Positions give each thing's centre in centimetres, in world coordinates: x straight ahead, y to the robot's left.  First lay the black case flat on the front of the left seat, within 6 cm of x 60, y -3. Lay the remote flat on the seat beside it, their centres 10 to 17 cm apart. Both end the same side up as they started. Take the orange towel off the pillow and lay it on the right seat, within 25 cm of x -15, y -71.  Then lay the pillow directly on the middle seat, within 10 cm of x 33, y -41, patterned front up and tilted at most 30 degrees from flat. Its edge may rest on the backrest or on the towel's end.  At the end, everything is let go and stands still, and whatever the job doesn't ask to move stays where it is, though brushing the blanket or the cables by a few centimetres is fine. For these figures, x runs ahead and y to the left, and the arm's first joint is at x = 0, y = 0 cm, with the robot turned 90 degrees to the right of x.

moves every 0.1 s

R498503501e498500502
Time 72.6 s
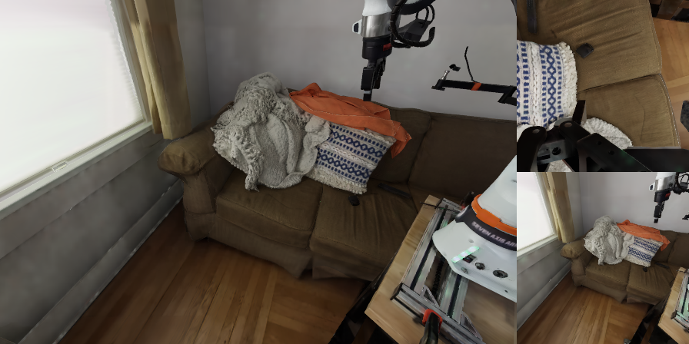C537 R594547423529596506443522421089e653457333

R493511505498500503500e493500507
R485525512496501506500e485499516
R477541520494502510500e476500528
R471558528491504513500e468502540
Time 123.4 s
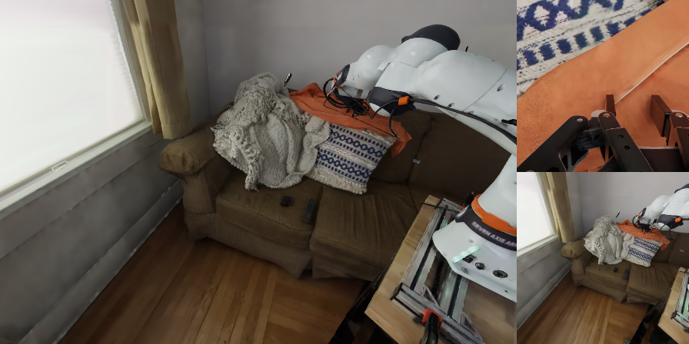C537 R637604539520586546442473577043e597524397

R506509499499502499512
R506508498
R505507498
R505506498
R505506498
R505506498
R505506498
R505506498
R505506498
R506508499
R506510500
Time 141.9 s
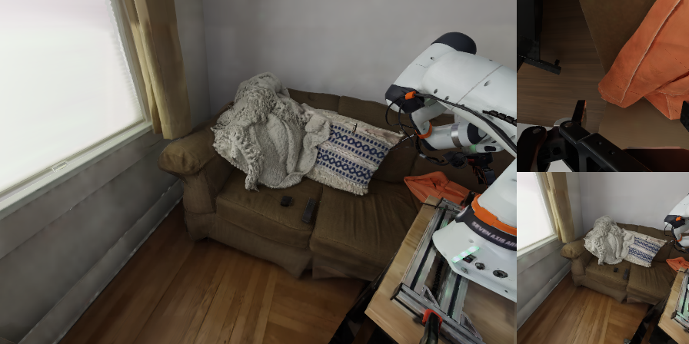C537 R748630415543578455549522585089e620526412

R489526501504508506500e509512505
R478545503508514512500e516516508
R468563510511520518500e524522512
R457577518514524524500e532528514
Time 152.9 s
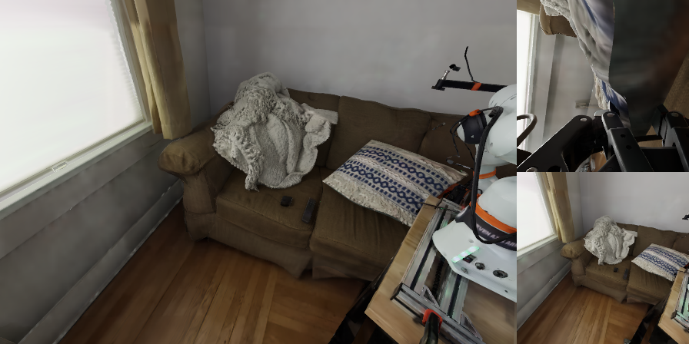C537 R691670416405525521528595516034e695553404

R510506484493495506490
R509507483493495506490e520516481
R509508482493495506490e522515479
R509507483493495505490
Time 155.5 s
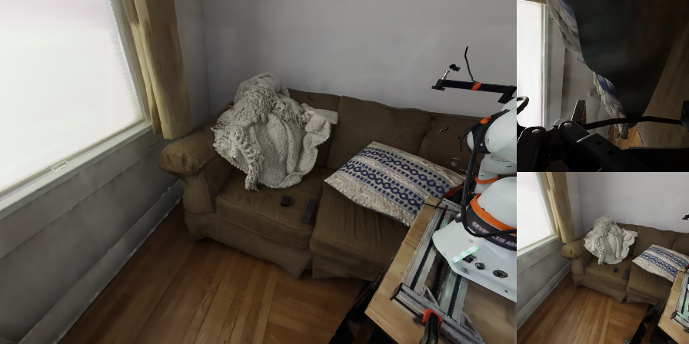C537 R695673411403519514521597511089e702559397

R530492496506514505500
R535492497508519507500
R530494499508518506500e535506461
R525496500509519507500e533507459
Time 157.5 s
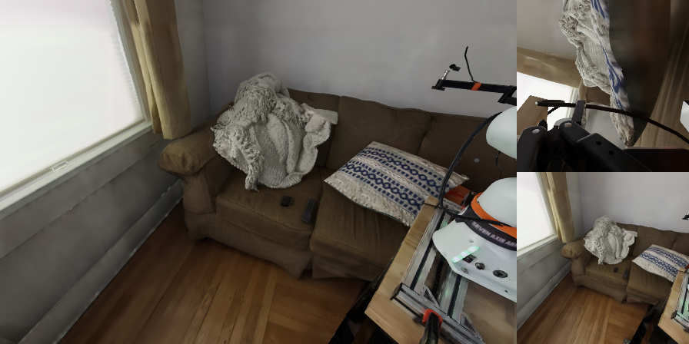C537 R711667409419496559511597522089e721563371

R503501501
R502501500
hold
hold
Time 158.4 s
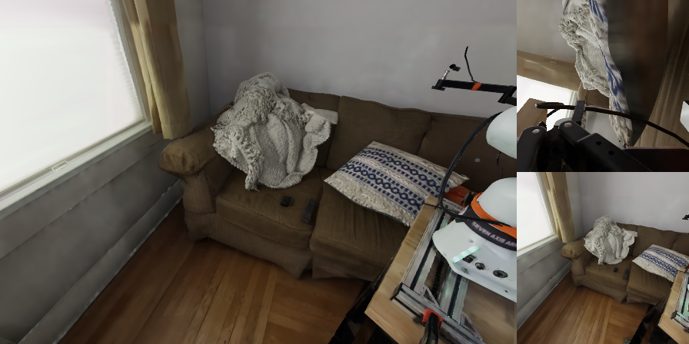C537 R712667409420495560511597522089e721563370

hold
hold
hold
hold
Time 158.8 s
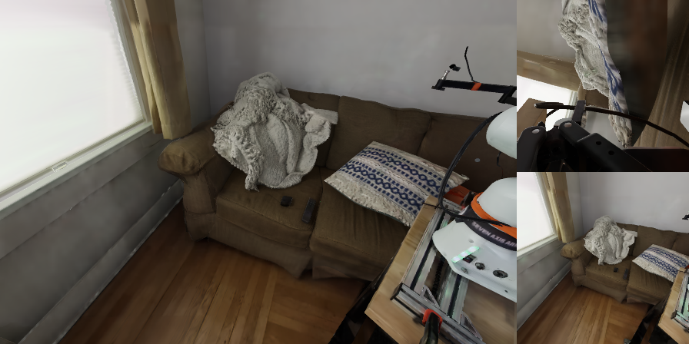C537 R712667409420496560511597522089e721563370

hold
hold
hold
hold
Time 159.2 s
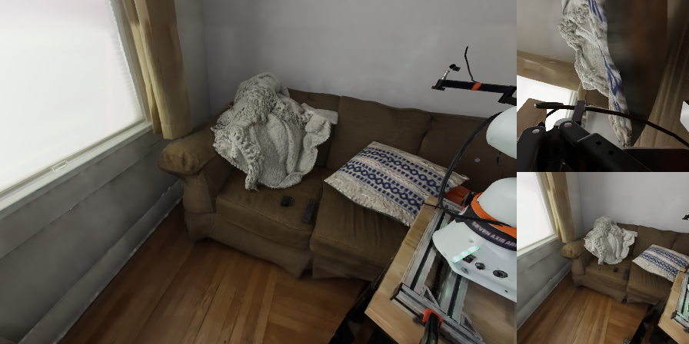C537 R712667409420496560511597522089e721563370

hold
hold
hold
hold
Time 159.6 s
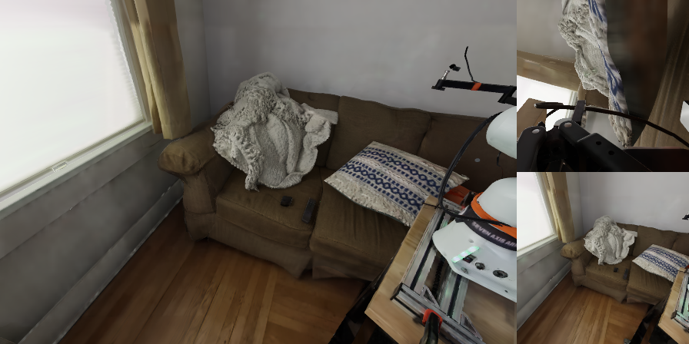C537 R712667409420496560511597522089e721563370

done
